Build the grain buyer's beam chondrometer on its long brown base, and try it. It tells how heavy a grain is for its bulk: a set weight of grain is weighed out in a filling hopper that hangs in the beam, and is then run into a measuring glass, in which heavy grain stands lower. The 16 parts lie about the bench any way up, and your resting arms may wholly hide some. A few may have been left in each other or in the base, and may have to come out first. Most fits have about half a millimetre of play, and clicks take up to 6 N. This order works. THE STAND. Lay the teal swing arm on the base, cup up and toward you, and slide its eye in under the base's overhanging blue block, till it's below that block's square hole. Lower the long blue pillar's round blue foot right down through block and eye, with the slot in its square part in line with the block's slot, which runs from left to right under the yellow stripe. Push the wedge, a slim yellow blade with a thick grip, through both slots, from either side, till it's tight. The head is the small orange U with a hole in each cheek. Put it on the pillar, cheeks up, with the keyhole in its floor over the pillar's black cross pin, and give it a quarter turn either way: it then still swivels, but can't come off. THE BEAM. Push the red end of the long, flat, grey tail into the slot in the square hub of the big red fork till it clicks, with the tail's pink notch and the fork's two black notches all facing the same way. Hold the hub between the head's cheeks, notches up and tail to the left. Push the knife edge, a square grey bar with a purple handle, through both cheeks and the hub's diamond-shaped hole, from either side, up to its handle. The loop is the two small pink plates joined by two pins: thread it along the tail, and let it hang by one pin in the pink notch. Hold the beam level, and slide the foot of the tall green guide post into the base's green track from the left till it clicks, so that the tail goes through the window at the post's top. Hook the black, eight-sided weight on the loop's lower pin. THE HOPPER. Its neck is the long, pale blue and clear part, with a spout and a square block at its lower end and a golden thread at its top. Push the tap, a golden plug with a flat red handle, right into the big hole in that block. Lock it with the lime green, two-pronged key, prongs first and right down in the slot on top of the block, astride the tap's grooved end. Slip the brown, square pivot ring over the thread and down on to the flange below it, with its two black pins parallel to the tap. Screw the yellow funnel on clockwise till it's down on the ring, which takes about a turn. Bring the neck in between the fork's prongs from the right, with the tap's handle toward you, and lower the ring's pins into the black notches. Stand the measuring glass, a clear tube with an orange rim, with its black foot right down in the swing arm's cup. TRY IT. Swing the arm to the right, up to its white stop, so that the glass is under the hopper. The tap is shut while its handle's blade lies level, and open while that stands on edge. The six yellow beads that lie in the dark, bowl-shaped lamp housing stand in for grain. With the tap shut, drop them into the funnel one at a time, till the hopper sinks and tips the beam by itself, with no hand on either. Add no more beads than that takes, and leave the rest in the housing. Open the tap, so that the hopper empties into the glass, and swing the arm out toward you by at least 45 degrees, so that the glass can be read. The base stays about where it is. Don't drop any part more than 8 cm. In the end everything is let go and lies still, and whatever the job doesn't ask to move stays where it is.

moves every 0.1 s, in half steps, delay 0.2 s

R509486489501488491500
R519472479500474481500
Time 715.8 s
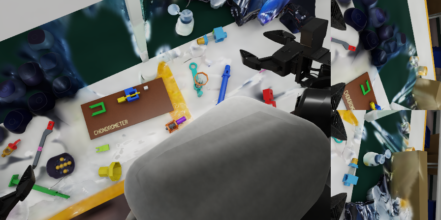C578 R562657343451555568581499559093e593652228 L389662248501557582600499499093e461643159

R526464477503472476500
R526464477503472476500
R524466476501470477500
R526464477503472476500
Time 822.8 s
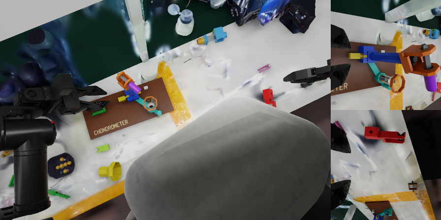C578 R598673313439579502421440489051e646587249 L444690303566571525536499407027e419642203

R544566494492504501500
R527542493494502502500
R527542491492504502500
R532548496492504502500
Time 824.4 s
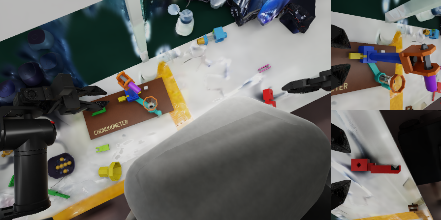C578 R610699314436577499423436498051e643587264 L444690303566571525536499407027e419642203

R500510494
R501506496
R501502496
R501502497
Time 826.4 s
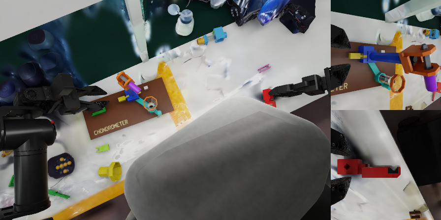C578 R602710313436577499423436499039e640588272 L444690303566571525536499407027e419642203

R493510498
R493510498
R494508500
R496504499
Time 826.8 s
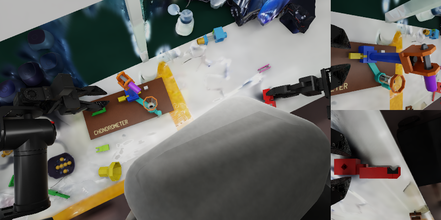C578 R601712312436577499423436499038e639589274 L444690303566571525536499407027e419642203

hold
hold
hold
R500500500500500500462
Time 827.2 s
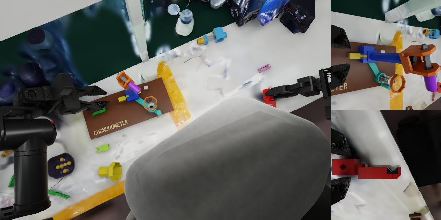C578 R600712312436577498423436499038e639589275 L444690303566571525536499407027e419642203

R500500500500500500462
R500500500500500500472
R500500500500500500471
R500500500500500500471
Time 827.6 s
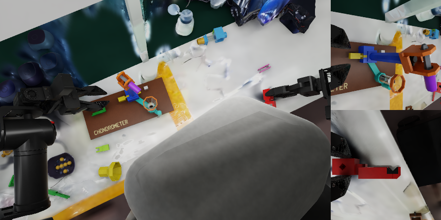C578 R600712312436577498423436499030e639589274 L444690303566571525536499407027e419642203

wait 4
R500478500
R500456500
R497442511
R494440514
R519442515
R544442513
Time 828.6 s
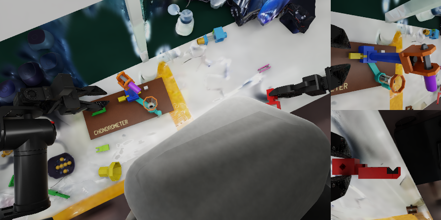C578 R601705311437578497422437499030e642588268 L444690303566571525536499407027e419642203

R566444515
R574446514
R578448515
R577448511
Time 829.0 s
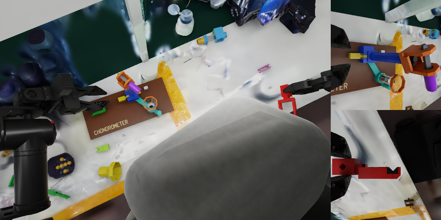C578 R611693311436577497423436499030e644587261 L444690303566571525536499407027e419642203

R547468508
R514490506
hold
hold
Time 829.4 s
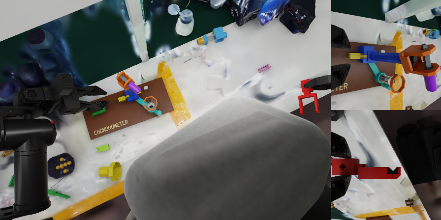C578 R622686313437577498423437499030e645585259 L444690303566571525536499407027e419642203

L501496504e497498503
L504490518502498499500e486490509
L505484534501494497500e473478519
L501484544497490499500e460466527
L491490545494484502500e451452530
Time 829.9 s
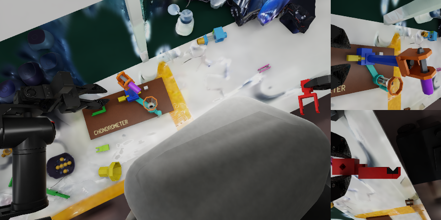C578 R622686313437577498423437499030e645585259 L445688306566571526538499407027e417640204

L476500537490480507500e444442528
L453514523483474512500e441430527
L426528505478468517500e442422521
L390542478472462524500e444416509
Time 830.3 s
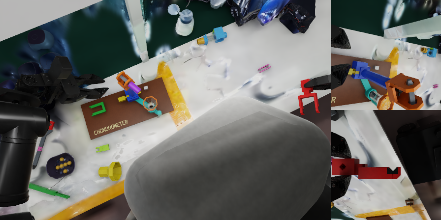C578 R622686313437577498423436499030e645585259 L442687315561573532551495414027e407630209

L363550447467458529500e449414499
L341548416464454532500e456414489
L331542386462452533500e464418478
L331532365462454533500e470426472
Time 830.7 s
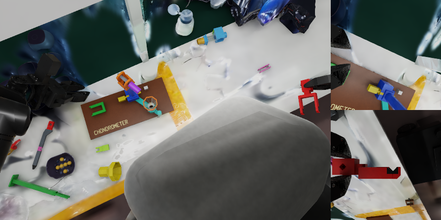C578 R622686313437577498423436499030e645585259 L419695309538588530575490435027e396614211

L348520351464458531500e479436467
L373508352466462526500e485446465
L402500365471470520500e490458468
L433496395480478515500e493470473
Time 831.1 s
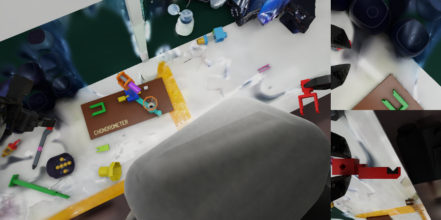C578 R622686313437577498423436499030e645585259 L387701281510599513594495465027e391600205

L463496438488486508500e496484482
L488498475495496504500e498494494
hold
hold
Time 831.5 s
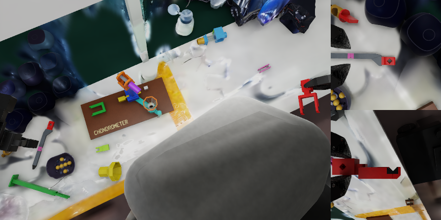C578 R622686313437577498423436499030e645585259 L375701263500600500598500479027e390594201

hold
hold
L501512502500500500506
L501524502500500500506
L501530497499500498505
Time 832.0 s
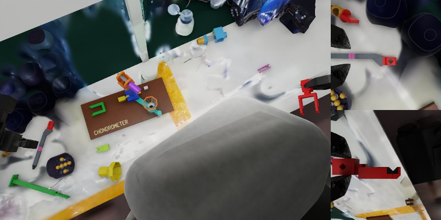C578 R622686313436577498423436499030e645585259 L375701262499600500598501479028e390594201

L503526497
L501522497
L500516500
L499516498
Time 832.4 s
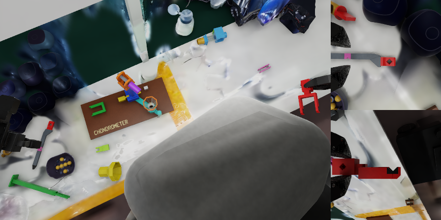C578 R622686313436577498423436499030e645585259 L375705263500600500598500479032e390596202

L499516498
L499518498
L499516498
L499514498
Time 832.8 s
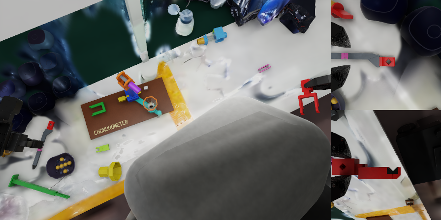C578 R622686313436577498423436499030e645585259 L375708263500600500598500479033e390597203

L499514498
L499512498
L499508498
L500508500
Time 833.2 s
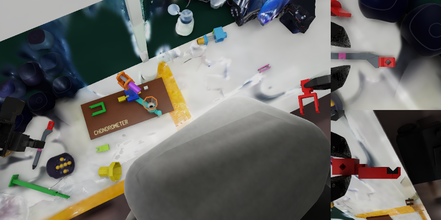C578 R622686313436577498423436499030e645585259 L375711263500600500598500479033e390598203

L500510500
L499510498
L499510498
L499512498
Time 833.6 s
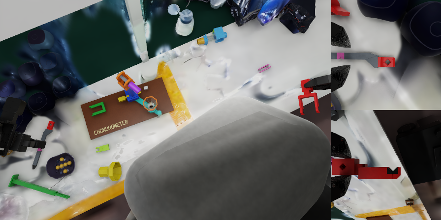C578 R622686313436577498423436499030e645585259 L375712263500600500598500479033e390599204

L499512498
L499510498
L499510498
L499510498
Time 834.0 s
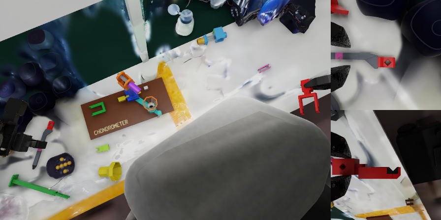C578 R622686313436577498423436499030e645585259 L375714263500600500598500479033e391600204

L499510498
L498508501
L498504501
L499502498
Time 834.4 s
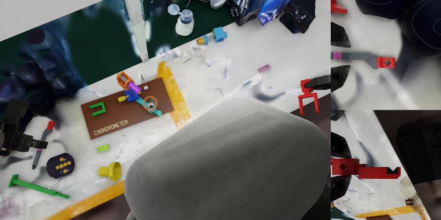C578 R622686313436577498423436499030e645585259 L375715263500600500598500479033e391600204

hold
L501502497500500500467
L501502497500500500467
L500502500500500500477
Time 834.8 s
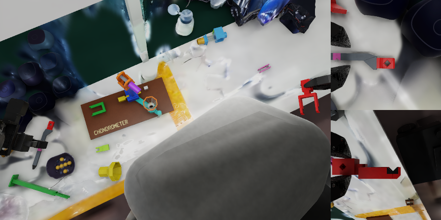C578 R622686313436577498423436499030e645585259 L375716263500600500598500479028e391600205

L500500500500500500487
L500500500500500500487
L500500500500500500487
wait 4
R467474489499494511490
R432446478498490521490
R419436476498488526490
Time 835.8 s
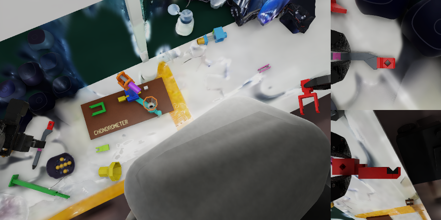C578 R621685313435576498424435498030e645585259 L375716263500600500598500479013e391600205

R421438475498488526490
R423440474497488524490
R420438473497490524490
R420436473498490526490
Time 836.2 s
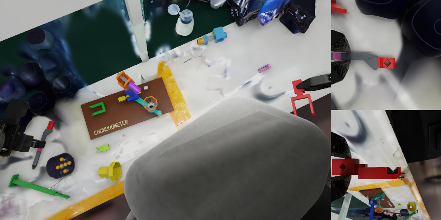C578 R607673308424565492435424495030e645585256 L375716263500600500598500479013e391600205

R421436475498488526490
R421436475500488525490
R419436476500488525490e501486502
R420436473498488526490e500486506
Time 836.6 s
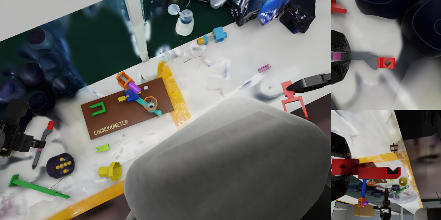C578 R588659302414547483453412492030e646584254 L375716263500600500598500479013e391600205

R423440470495488525490
R421438471497488524490
R419438471498488526490
R419438471498488526490
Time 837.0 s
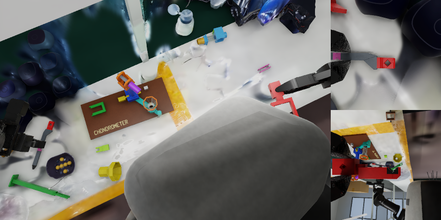C578 R572645297408530476472404492030e646583255 L375716263500600500598500479014e391600205

R421440471497488524490
R425442476499488523490
R429446481499488523490
R455470496500492513490
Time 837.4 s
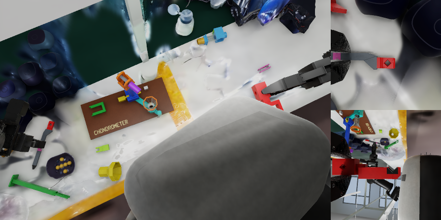C578 R555632291406511468491401492030e645583258 L375716263500600500598500479014e391600205

R482492508
R492500515
R494498513
R495498510
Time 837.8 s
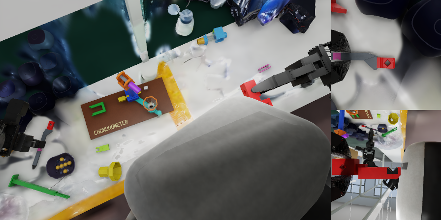C578 R548626291407504464499400492030e644584263 L375716263500600500598500479014e391600205

R495498510
R495500510
R495500510
R496500508
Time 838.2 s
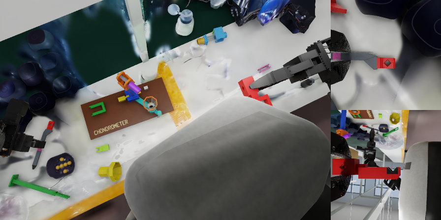C578 R547626293407504464499400492030e643584265 L375716263500600500598500479014e391600205

hold
hold
hold
L501474502e498490494
